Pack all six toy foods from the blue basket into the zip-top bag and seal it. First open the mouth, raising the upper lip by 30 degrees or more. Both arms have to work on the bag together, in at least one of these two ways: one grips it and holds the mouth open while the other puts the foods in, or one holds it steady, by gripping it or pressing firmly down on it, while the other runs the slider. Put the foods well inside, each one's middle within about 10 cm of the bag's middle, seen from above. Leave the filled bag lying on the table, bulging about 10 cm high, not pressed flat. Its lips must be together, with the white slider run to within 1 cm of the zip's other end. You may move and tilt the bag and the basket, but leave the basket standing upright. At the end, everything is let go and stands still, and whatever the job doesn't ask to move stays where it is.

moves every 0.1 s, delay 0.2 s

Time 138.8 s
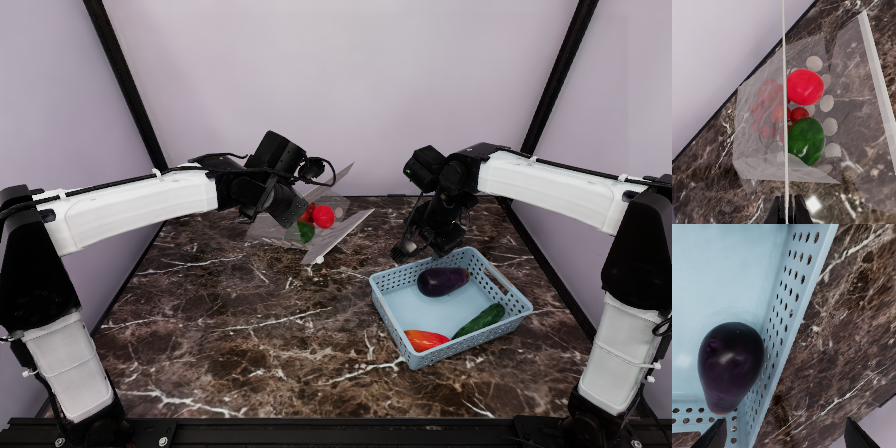C540 R550626380497597523442480579066 L474605397515566573571545445001

R545515463484506484500
R544513463484505484500
R542512465485505485500
R533508472487503488500
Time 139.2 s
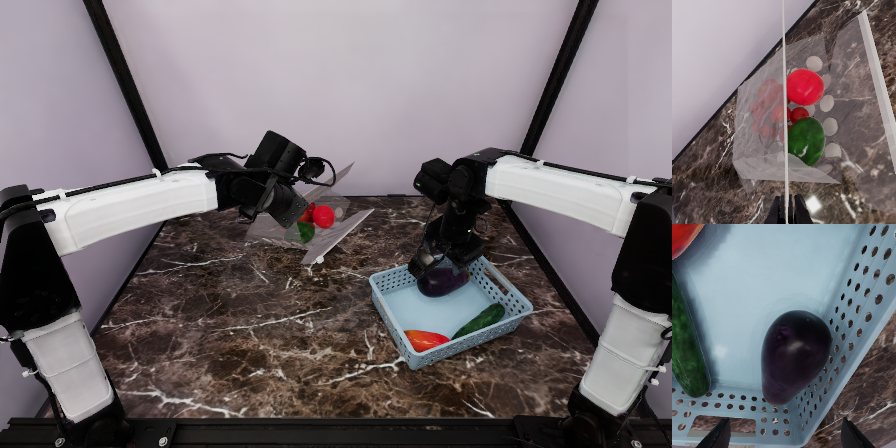C540 R560630371509599510445496583063 L474605397515566573571545445001

R530506475489503489495
R526505478490502490495
R526506478490502490500
R524505480490502491500
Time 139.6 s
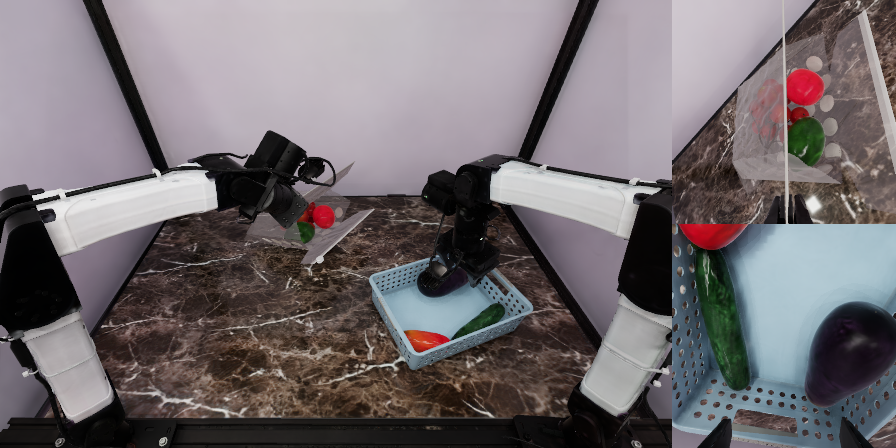C540 R567632365517599502448508585059 L474605397515566574571545445001

R521504482491502491500
R519503483492501492500
R518502484492501493500
R518502484492501493500
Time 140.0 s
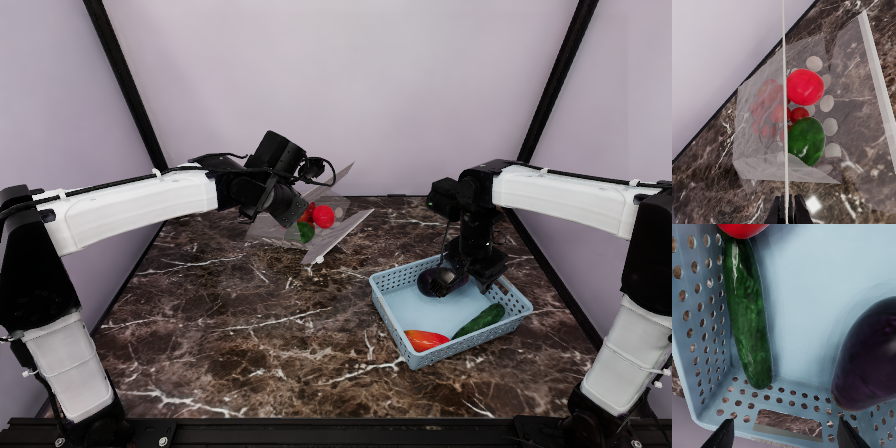C540 R571633362522598497450514586059 L474605397515566574571545445001

R518502485492501493500
R517502485493501493500
R514501487493500494500
R512500489494500495500
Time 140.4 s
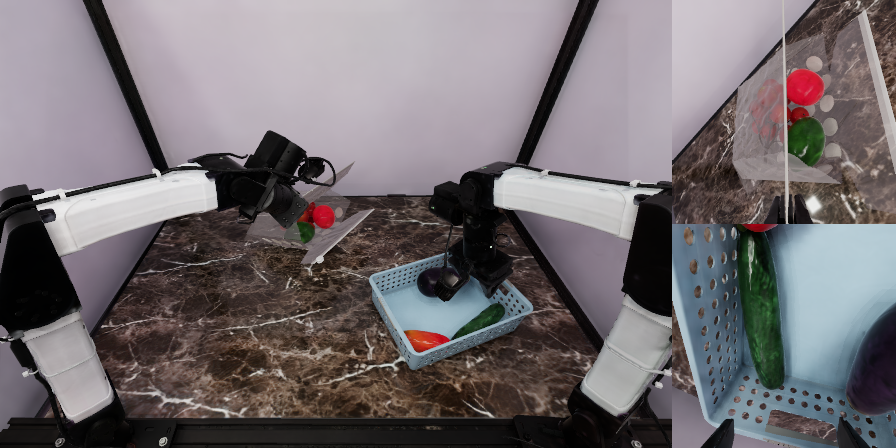C540 R574634360524597494452517586059 L474605397515566574571545445001

R511499491495500495500
R510499491495500495500
R510499491495500495500
R509500492495500496500
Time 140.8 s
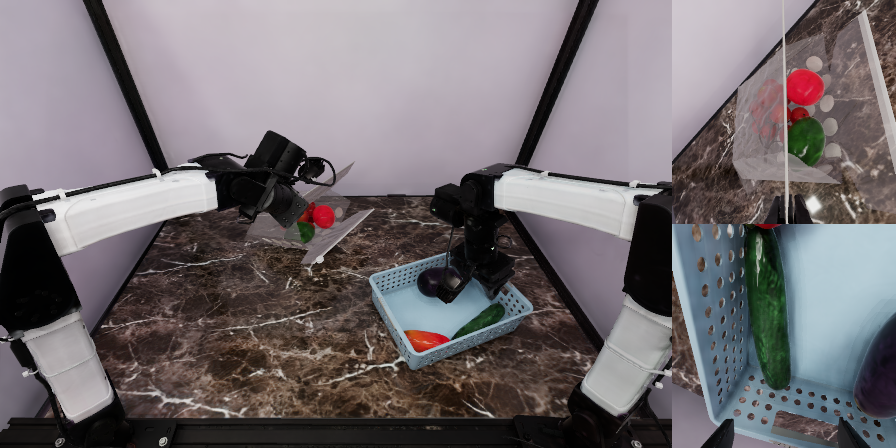C540 R574634359525597493452519586059 L474605397515566574571545445001

R506501494496500497500
R504501496497499498500
R501502498
R500502499
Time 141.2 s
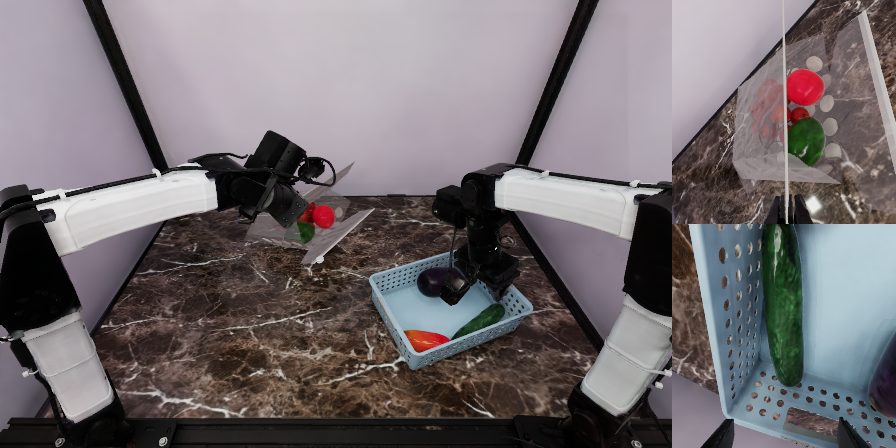C540 R577634357528595490453523585059 L474605397515566574571545445001

R499502500
R499502501
R499502501
R499502501
R499502501
R499502501
hold
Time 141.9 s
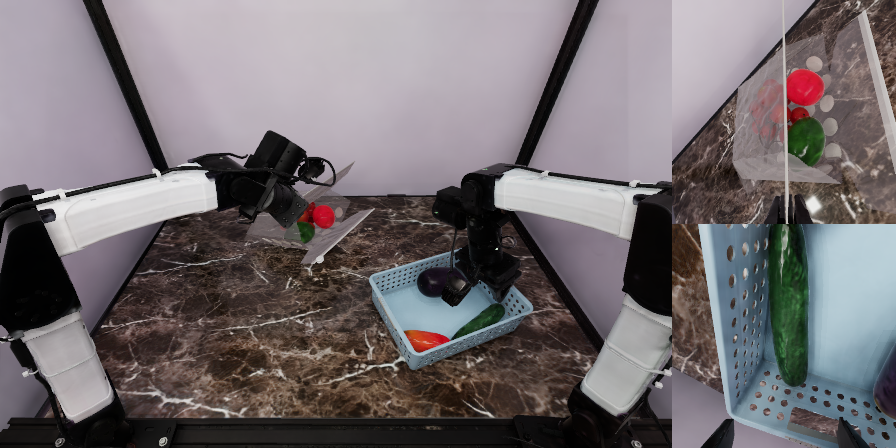C540 R577634357529595488453524585059 L474605397515566574571545445001

hold
hold
hold
R502515502498501500500
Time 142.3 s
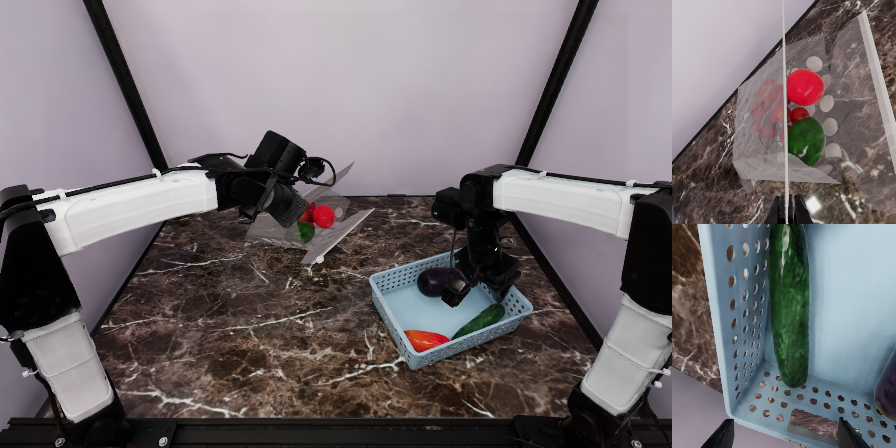C540 R577634357529595488453525585059 L474605397515566574571545445001

R506529504496502499500
R506530504496502499500
R506535506495502499500
R504534508497501499500
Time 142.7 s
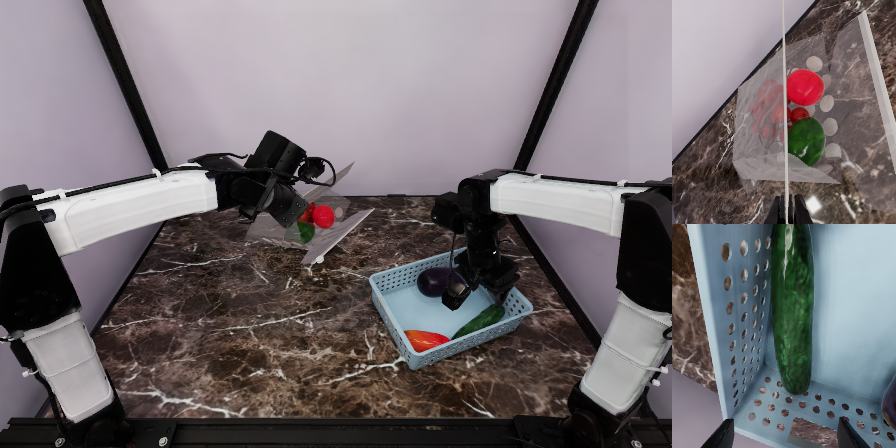C540 R579640356531593483455531584059 L474605397515566574571545445001

R503529507497501500500
R504526505
R503520504
R503519502
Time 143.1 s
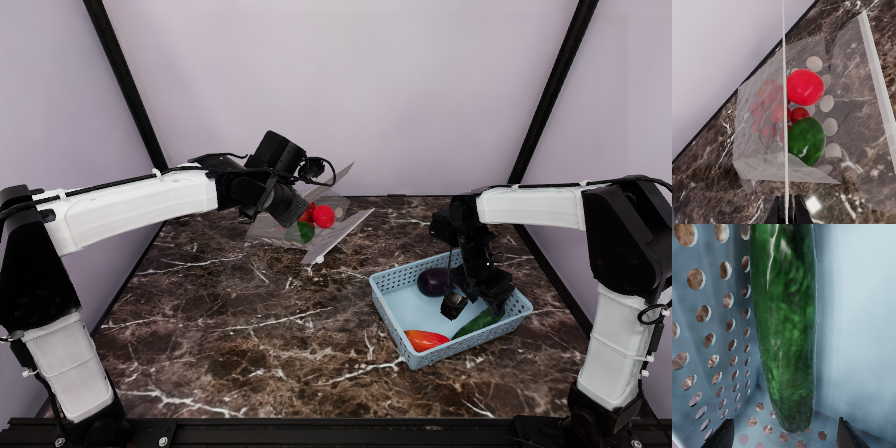C540 R581649357533592477456536582059 L474605397515566574571545445001

R503519501
R502515502
R501513503
R501511503
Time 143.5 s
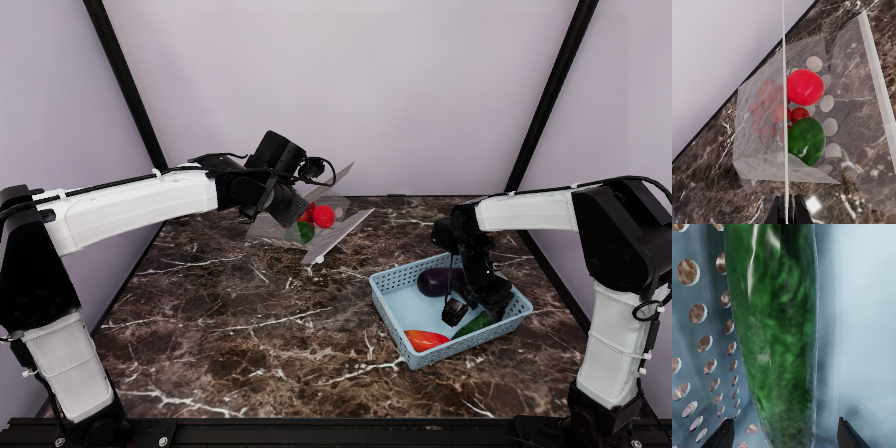C540 R582655356532592477456536582059 L474605397515566574571545445001

R502511502
R502510501
R501507502
R500504502
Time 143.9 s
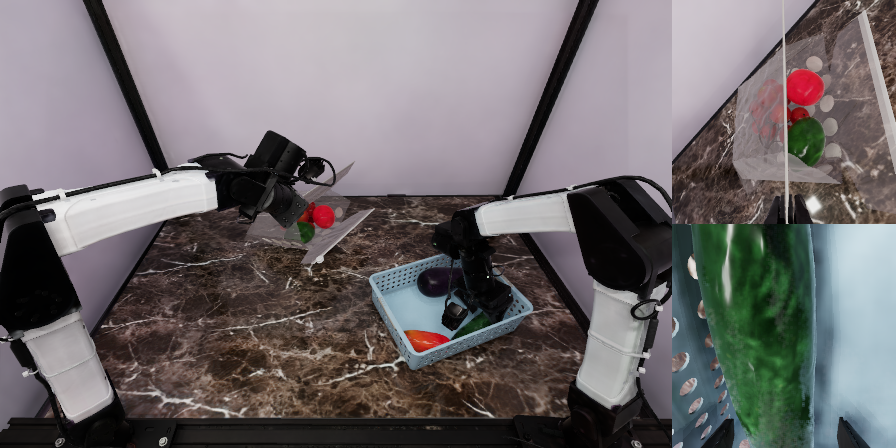C540 R583657356532592478456535583059 L474605397515566574571545445001

R501502501502500500488
R502501499501500500488
R502500498501500500480
R502498498501500500487
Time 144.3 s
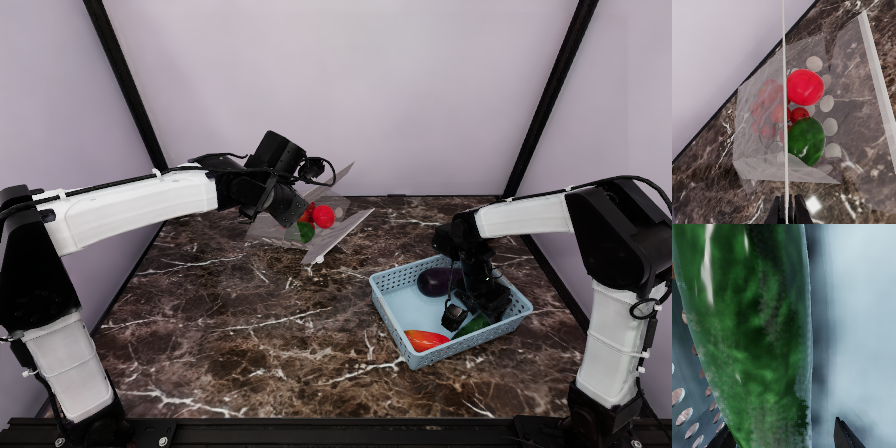C540 R583658356532592478456535583048 L474605397515566574571545445001

R502497498502500500480
R502496498502500500485
R502496498502500501487
R502496499502500501488
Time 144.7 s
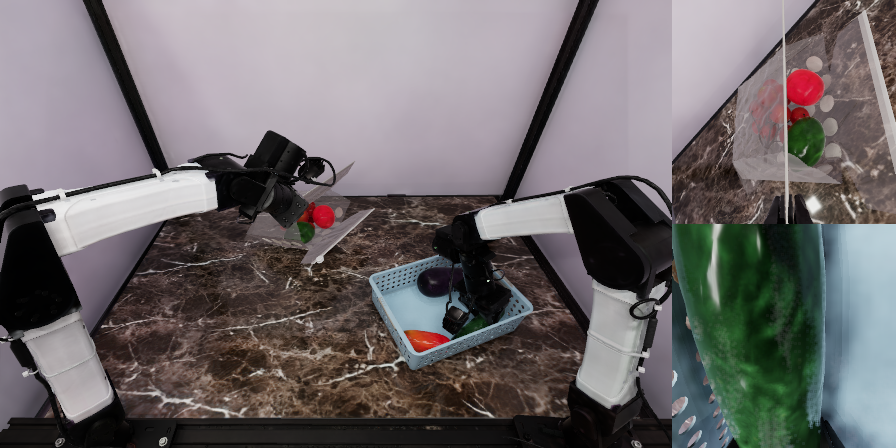C540 R583659355532592478456536582036 L474605397515566574571545445001

R502496499502500501488
R501496499502500500488
R501496499
R501496500
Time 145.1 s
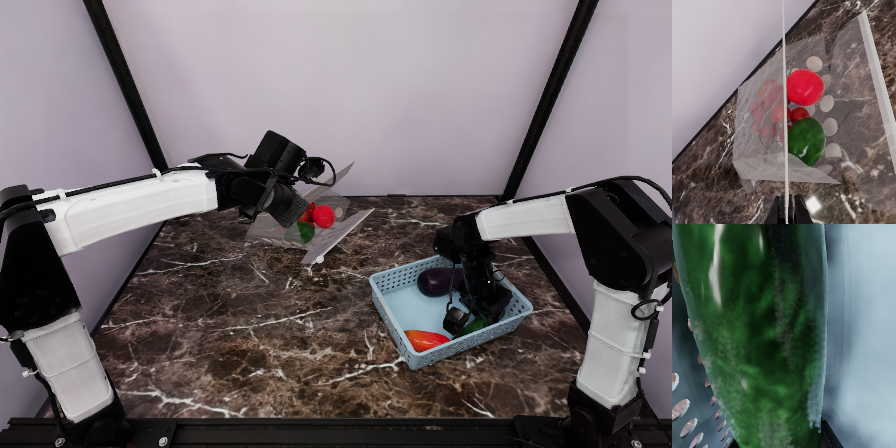C540 R583659355532592478456535583036 L474605397515566574571545445001

R501496500
R500497501
R500497501
hold
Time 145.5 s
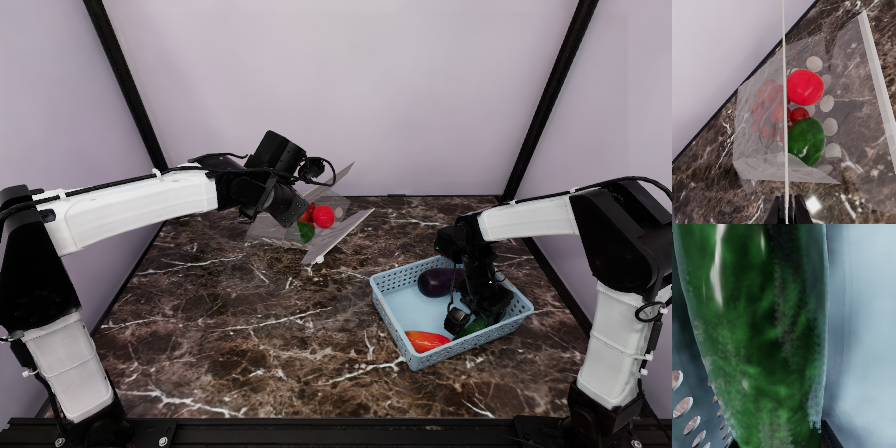C540 R584658355532593479456534583035 L474605397515566574571545445001

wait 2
R498484501
R496468501
R490449505
R484436510501501501490
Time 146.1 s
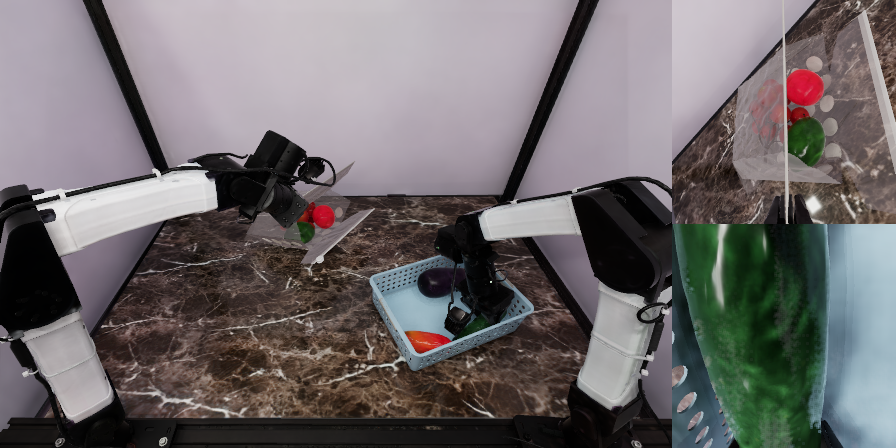C540 R584654355532592479456534583035 L474605397515566574571545445001

R475445516503500504490
R470460516504500506490
R467474516505500507490
R463482519506500508490
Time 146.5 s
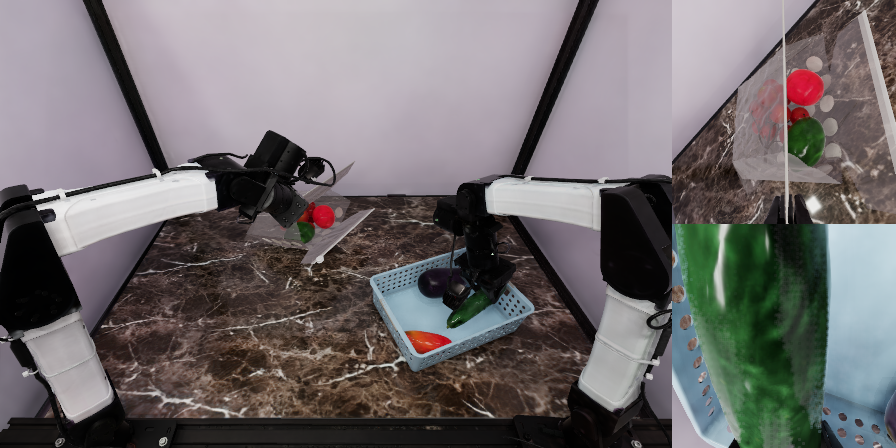C540 R579639362530594486453528584035 L474605397515566574571545445001

R459486524506500509490
R456490528506500509490
R464496521503501508490
R463497522504501508490
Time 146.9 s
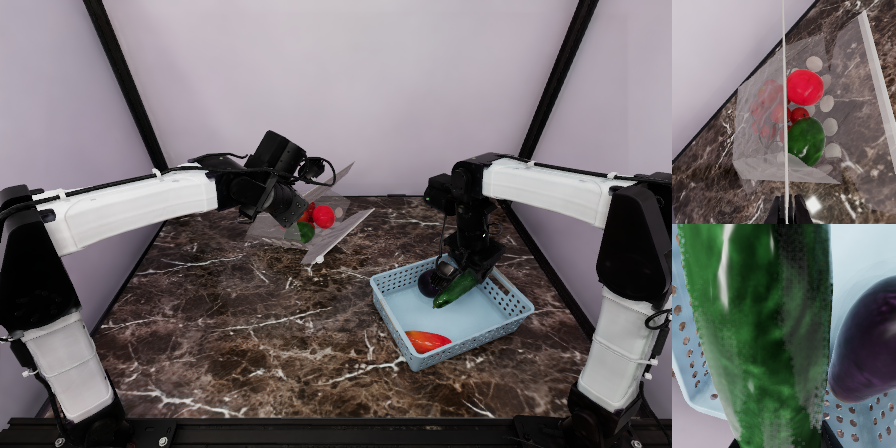C540 R570632368524597495450517585035 L474605397515566574571545445001

R461495522505501509490
R455493529507500510490
R461496523505501509490
R460497523505500510490
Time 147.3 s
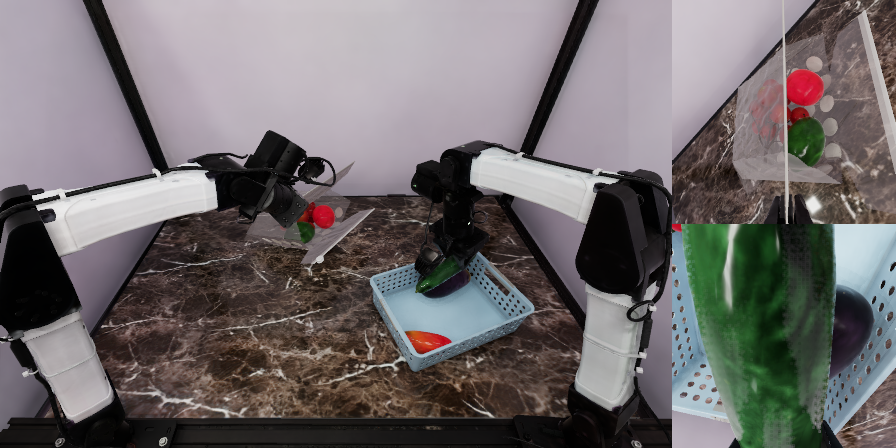C540 R562628375519598502448508585035 L475605397515566574571545445001

R459498524505500510490
R453496530508500512490
R460498524506500510490
R459499524508498513490
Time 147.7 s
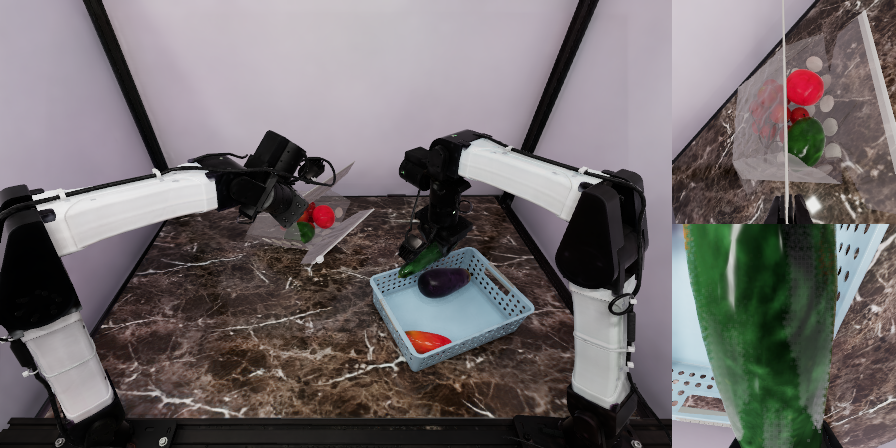C540 R552625383512599510446498584035 L475605397515566574571545445001

R456499528512495516490
R460499526511495516490
R453497532515493519490
R449495534516491521490
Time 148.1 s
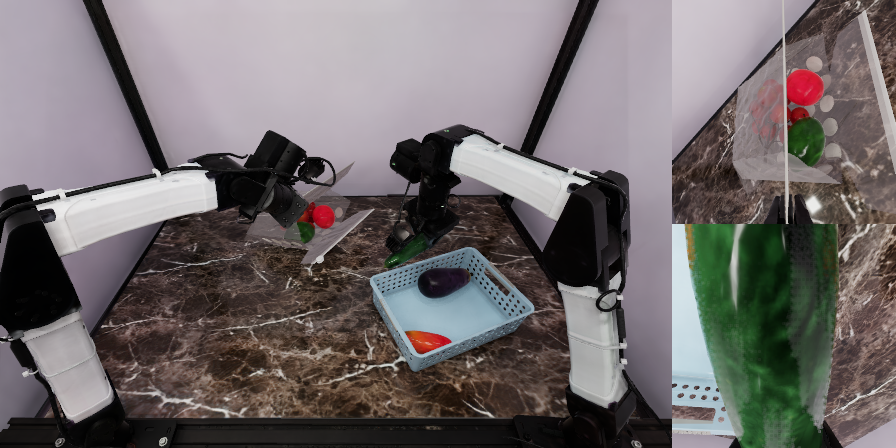C540 R547624387506599516445490583035 L475605397515566574571545445001

R455496528514492518490
R451493530516490520490
R448490533518489521490
R455489528516490519490
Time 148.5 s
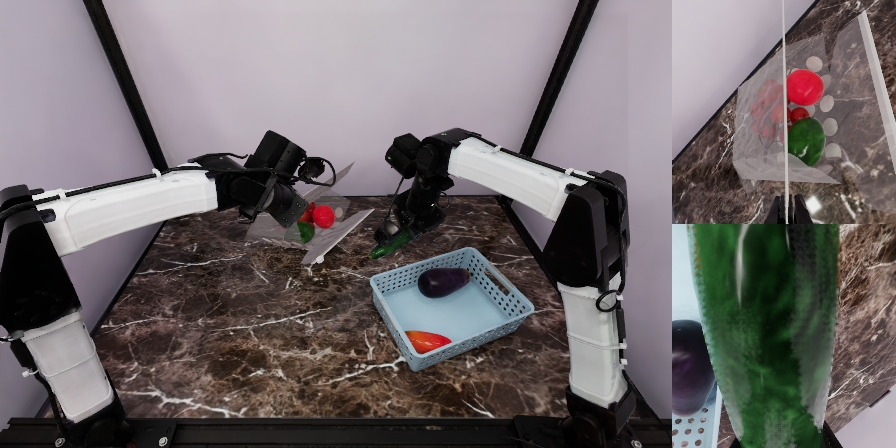C540 R538625395493596527443474578035 L475605397515566574571545445001

R451484531519489521490
R447481534521488523490
R453480529518490521490
R449477532520489523490
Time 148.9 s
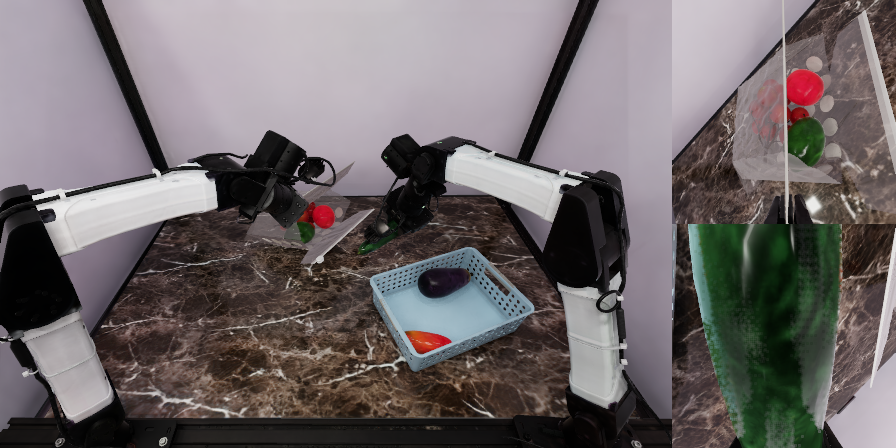C540 R531627401480591537441459570035 L475605397515566574571545445001

R445475534522488524490
R452478528519489521490
R449476531520488522490
R445475533522488523490
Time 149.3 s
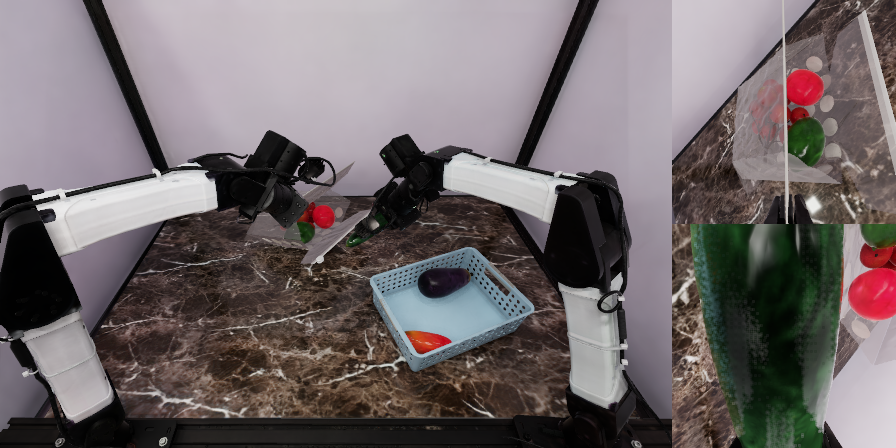C540 R523625408467582546443443560035 L475605397515566574571545445001

R452479528518489520490
R451495528513491516490
R449510527508493511490
R454512524506494509490
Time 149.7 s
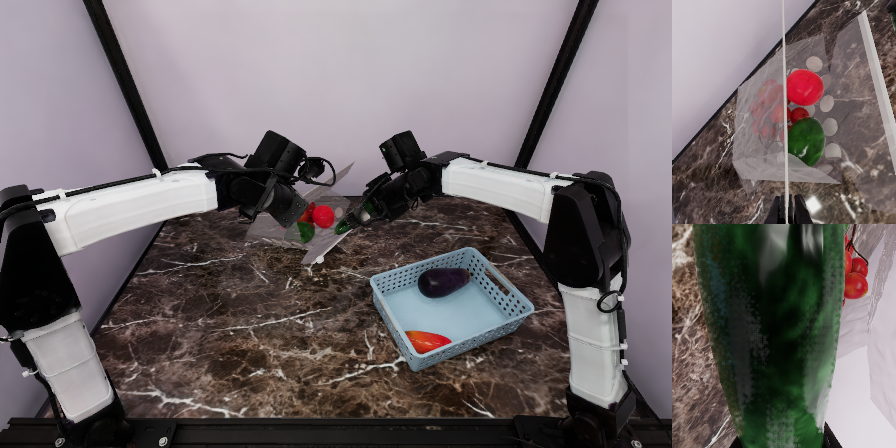C540 R516620414455572554448430549035 L475605397515566574571545445001

R451510525506495509490
R453502524507496509490
R456492525508496510490
R459497522507497509490
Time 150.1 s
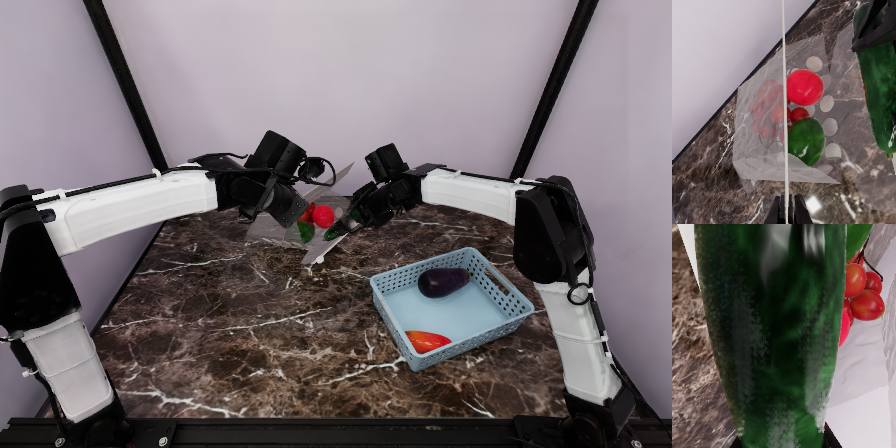C540 R508630419454572552446431549035 L475605397515566574571545445001

R465502517505497508490
R467503516505498507490
R471502513504498507490
R474501511504498507490
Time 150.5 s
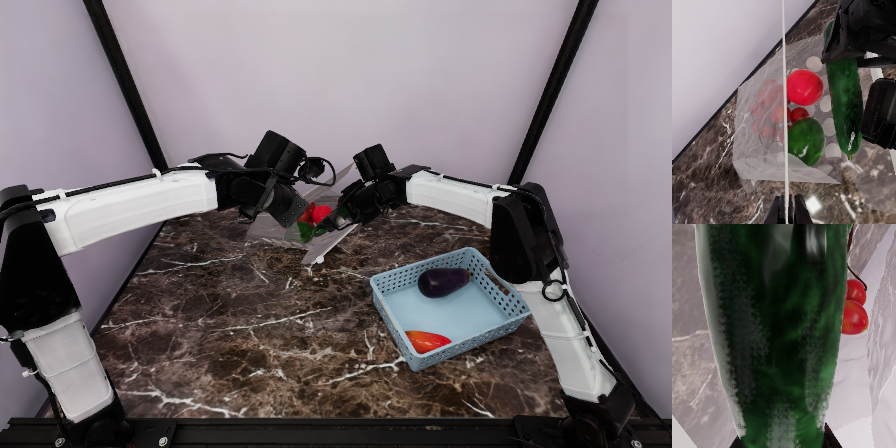C540 R501632424452570553447429546034 L475605397515566574571545445001

R476500509504498507490
R476499510504499507490
R476499510504499507490
R475499510504499507490
